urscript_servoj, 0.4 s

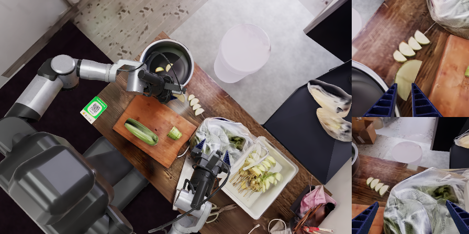R joints 0 -48 -13 -127 -51 60 -86, 441 -311 232, 79 23 -57, 28 -96 -1, 103. L joints -67 35 -63 -74 70 44 97, 497 -30 105, 32 -52 -79, -85 -52 0, 24. Camera 367 -153 1325, 4 4 -100, 70 -72 0
servoj([0.0049, -0.8343, -0.2186, -2.2190, -0.8939, 1.0550, -1.4945]) # right
rq_move(0) # right
servoj([-1.1675, 0.6022, -1.1064, -1.2844, 1.2305, 0.7757, 1.6937]) # left
rq_move(196) # left

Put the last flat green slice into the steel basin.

servoj([-1.1219, 0.6400, -1.0399, -1.2857, 1.1178, 0.7949, 1.5379]) # left
rq_move(222) # left
